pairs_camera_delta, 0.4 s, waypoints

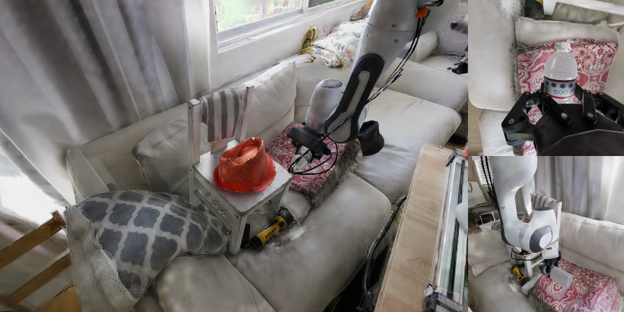R 298 4 960, -1 68 74, -74 -50 45, 66. Camera 900, -6 -73 -69

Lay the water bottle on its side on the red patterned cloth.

position x=-28 y=-26 z=+58 rotation rx=-0.5 ry=-1.8 rz=-1.1 grip=-40
